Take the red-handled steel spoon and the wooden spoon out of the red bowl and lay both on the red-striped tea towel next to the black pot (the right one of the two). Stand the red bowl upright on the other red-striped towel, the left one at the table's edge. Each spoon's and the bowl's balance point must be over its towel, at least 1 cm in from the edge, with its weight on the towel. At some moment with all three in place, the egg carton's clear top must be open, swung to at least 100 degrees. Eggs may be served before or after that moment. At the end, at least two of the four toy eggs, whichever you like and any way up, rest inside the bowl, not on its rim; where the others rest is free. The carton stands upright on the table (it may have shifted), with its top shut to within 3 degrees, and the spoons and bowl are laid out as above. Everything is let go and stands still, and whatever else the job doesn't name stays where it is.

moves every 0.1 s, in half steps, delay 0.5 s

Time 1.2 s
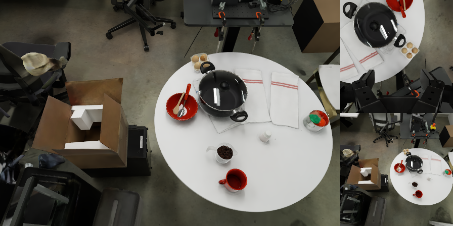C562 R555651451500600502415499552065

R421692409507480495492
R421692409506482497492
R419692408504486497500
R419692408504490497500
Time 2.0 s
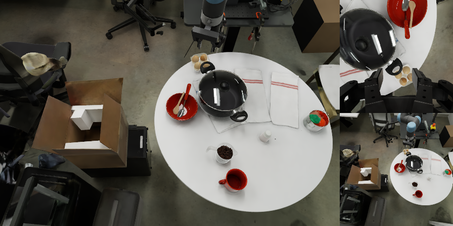C562 R537696428503600509406500534043

R458606455
R469580468
R480552483
R489532492
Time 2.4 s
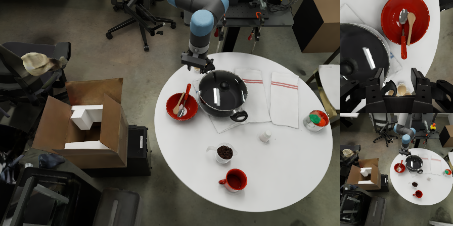C562 R528717417503600509405500532042

R494520499
R497512501
R498508504
R498506504
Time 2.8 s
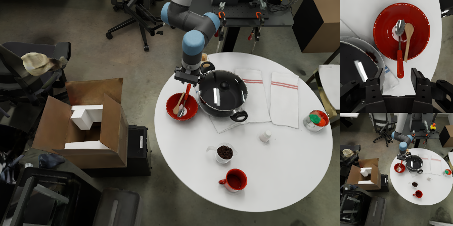C562 R523729411503600509405500532042

R498504504
hold
hold
hold
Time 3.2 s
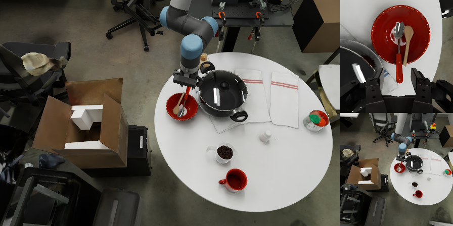C562 R522730410503599510405500532042

hold
R503510508505500494500
R502524514511500488500
R505558534526502471494
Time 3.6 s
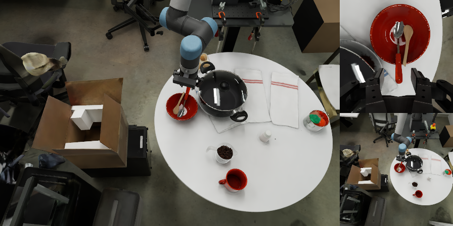C562 R522731411503599510405500532042

R505590550540504458494
R509608561549506449491
R510616566554506445491
R516608560543504457500
R519600555529504470500
R521580542516502483500
R519566533506502492500
